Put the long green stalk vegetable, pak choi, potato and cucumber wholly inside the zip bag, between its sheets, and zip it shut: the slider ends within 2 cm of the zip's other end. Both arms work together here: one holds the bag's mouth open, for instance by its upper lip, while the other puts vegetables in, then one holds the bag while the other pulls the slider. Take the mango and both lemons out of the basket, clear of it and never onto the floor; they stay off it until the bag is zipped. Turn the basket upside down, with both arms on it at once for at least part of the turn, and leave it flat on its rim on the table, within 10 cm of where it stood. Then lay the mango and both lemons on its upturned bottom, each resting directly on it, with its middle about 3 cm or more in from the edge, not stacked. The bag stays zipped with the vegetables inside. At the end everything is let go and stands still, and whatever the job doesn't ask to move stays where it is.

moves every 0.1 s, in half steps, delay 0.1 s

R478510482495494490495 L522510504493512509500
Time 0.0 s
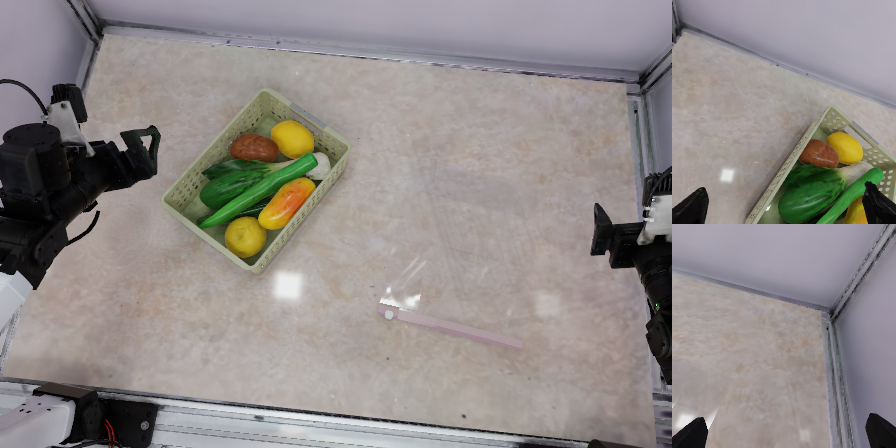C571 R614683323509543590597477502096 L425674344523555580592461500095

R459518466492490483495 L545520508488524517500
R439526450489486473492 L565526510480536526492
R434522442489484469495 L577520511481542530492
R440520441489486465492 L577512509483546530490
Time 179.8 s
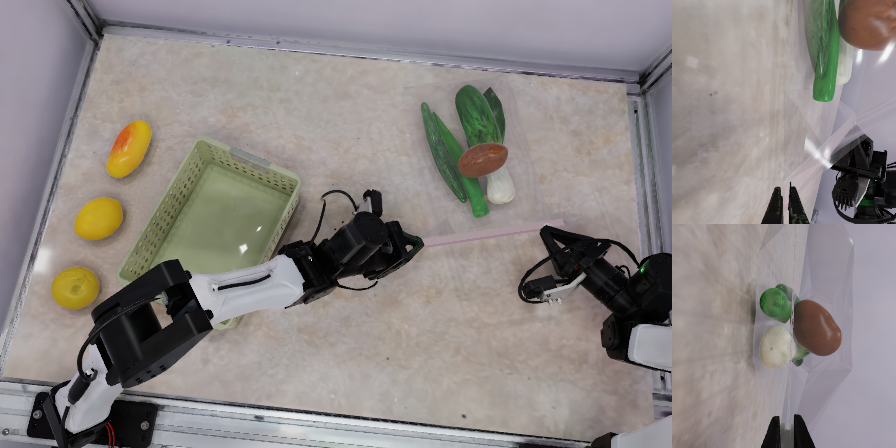C571 R593714323441524577485403519008 L539719316581551531547414519004

R528500499
R522502498
R522502498
R522502498
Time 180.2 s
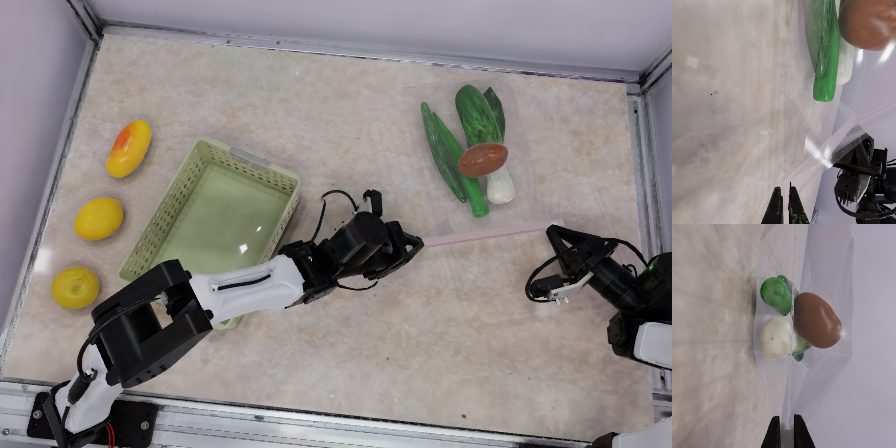C571 R596714323441524577485403519008 L539719316581551530547414519004

R524502498
R524502498
R518502498
R518502498
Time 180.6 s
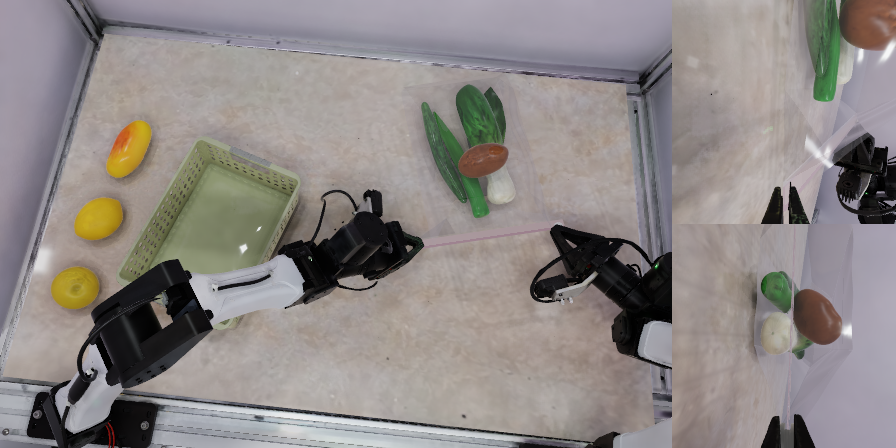C571 R597714323440524576486403519008 L539719316581551530547414518004

R518502500
R518502500
R518502500
R518502500
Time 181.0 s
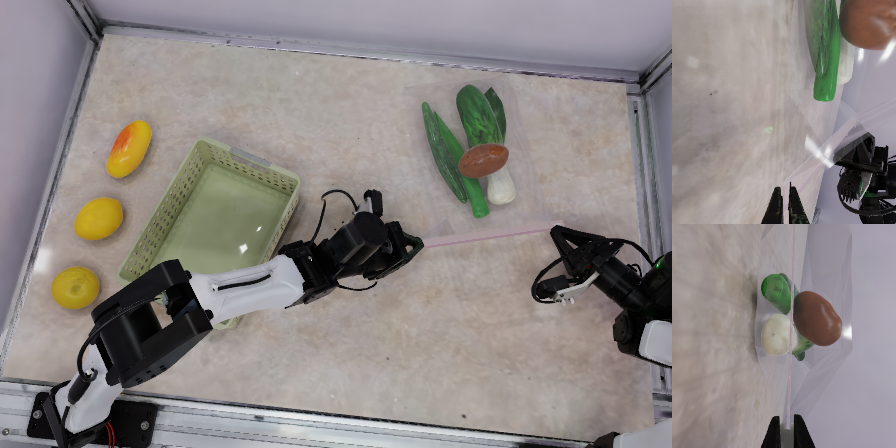C571 R597714322439524576486403519008 L539719316581551530548414518004

R516500502
R514500503
R515500505502506498500
R513500505502506498500
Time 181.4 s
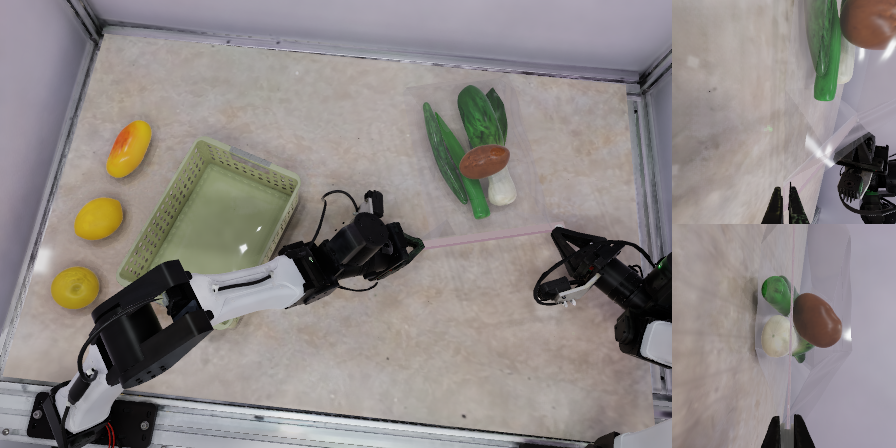C571 R597714322438523575486403519008 L539719316581551530548414518004

R513500507502506498500
R511500507502506498500
R511498507502506498500
R511498507502506498500
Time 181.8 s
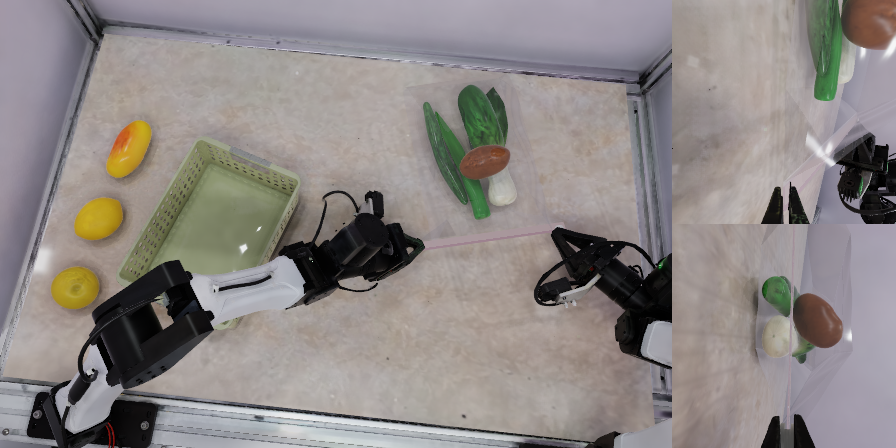C571 R597714322438523575486403519008 L539719316581551529548414518004

R511498507502506498500
R511498507502506498500
R511498507502506498500
R511498507502506498500
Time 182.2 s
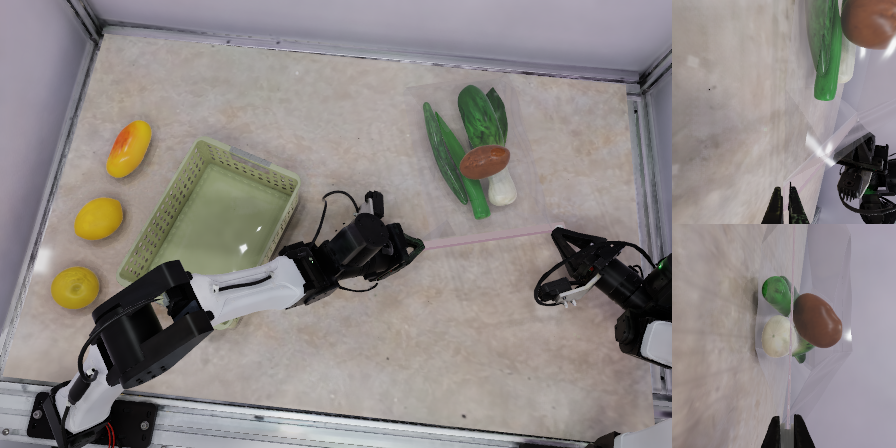C571 R597714322438523575486403518008 L539719316581551529548414517004

R511498505502506498500
R511498505500506498500
R511498505500506498500
R511500505500506498500
R511500505500506498500
R509500505500506498514 L500500500498498500527
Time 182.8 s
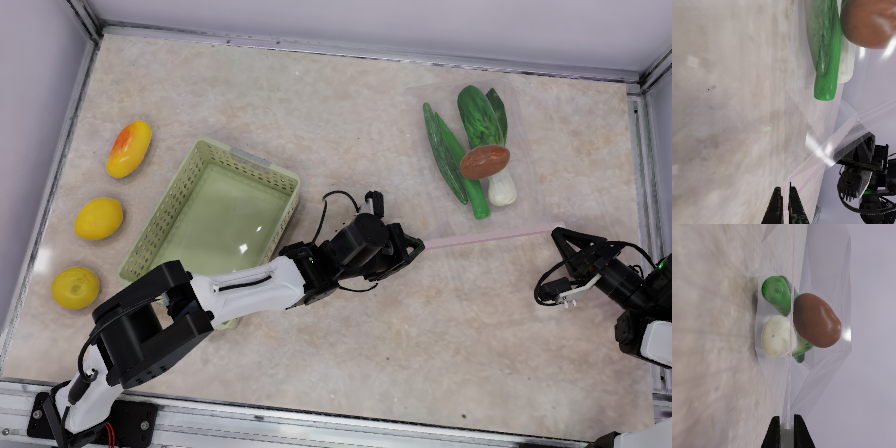C571 R598714322438523575486403518008 L539719316581551529548414517004

R507500505500506498511 L500500500498498500527
R502500504500504500527 L500498502498498500522
R463500490497488506518 L511474509505498489500
R450498461484486506513 L496436504508500483500
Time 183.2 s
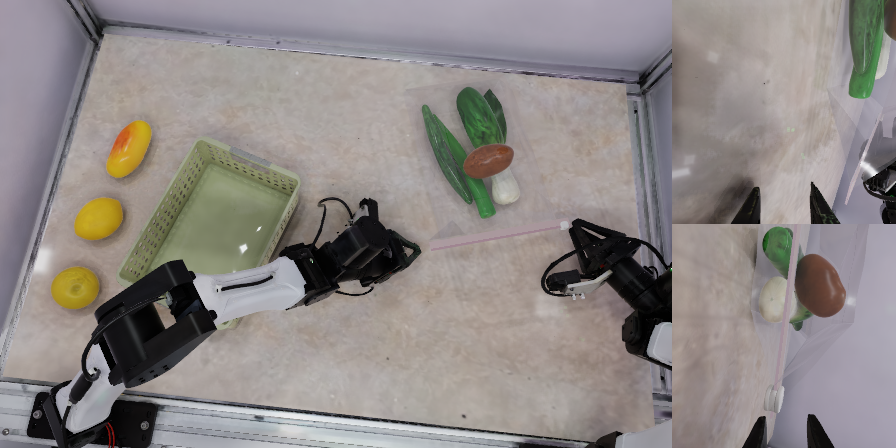C571 R607714325451525584482403518030 L536726314576559527555419522029

R452496436472490503500 L478414496510500483500
R451490426466492501500 L471386493509506491500
R449492427460494504500 L478352498510512497500
R445514433455492508500 L493340507512516499500
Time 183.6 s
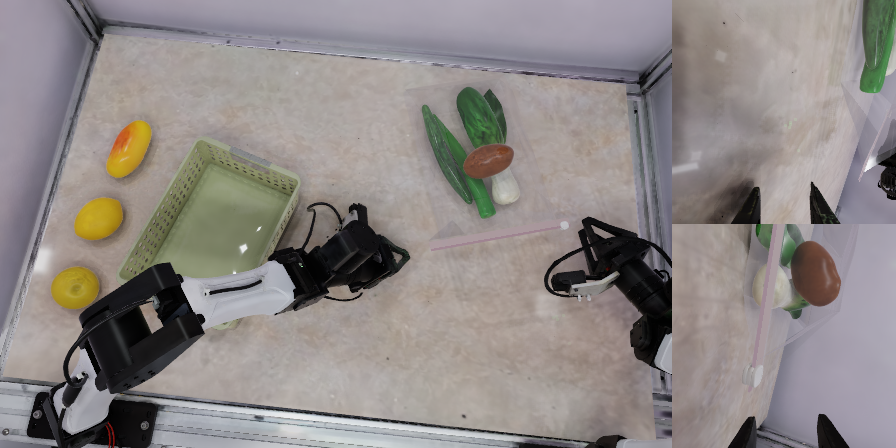C571 R609708323459529586476405521036 L531724311574562526558422523029

R442524437447496511500 L488340505511522505500
R440510445445500509500 L480346502509528511500
R437486456446502507500 L456372502508530517500
R438474462446502505500 L438392502506530520500
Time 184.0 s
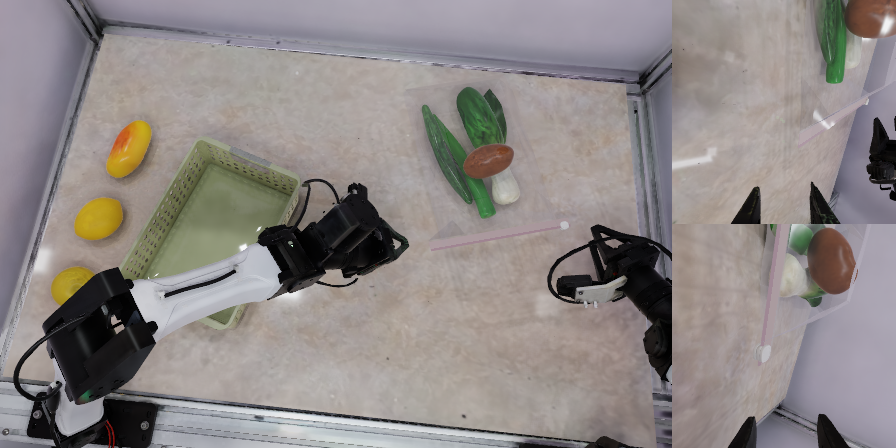C571 R610705318469545584474411538036 L528708313571567522565426517029

R440482460442506508500 L422422502506528518500
R441496453439508510500 L418442502506526516500
R439514452447502515500 L420448504507526511500
R441526451460496518500 L422446505507526507500
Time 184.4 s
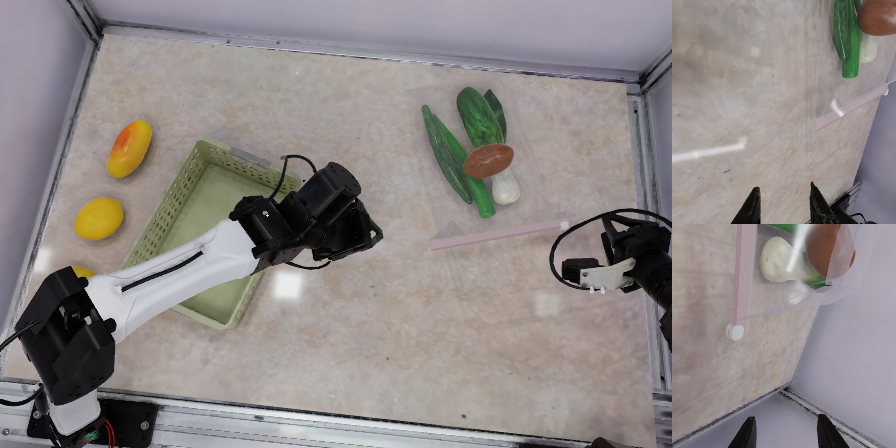C571 R610696319482559579472420553036 L515703315562577514576436511029

R441532455470492521500 L422448505507526505500
R436528462478488522500 L422450505507526505500
R433516470486484523500 L422454505507526507500
R431510476490482523500 L422458504507528507500
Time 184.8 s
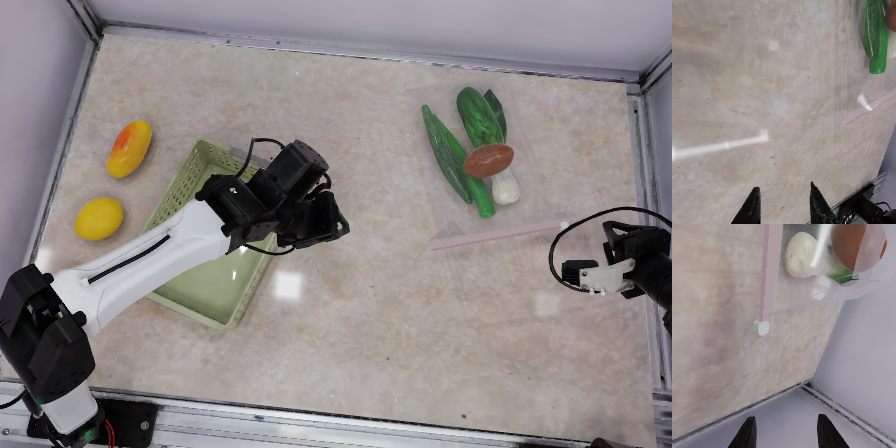C571 R611698315487568572474427563036 L501701317556583509583444505029

R438506480492482521500 L422458505509528507505
R450506483494486519500 L424454507509526505505
R467506487495488515500 L427450509511526505500
R477504492499492510500 L429448509511526505500
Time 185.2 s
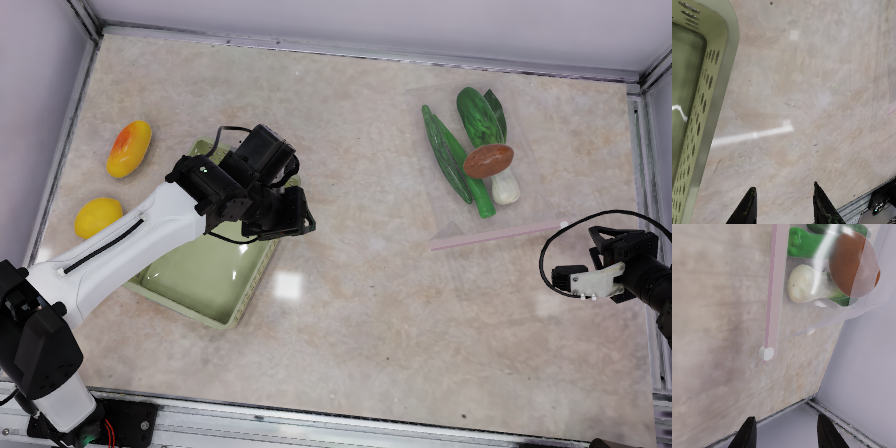C571 R605699313480569569476428565036 L487703319547588503588453499034

R485502495501494506500 L429448513511526505500
R492502499 L427448515511526505500
L425448517513526505500
L423452515513526507500
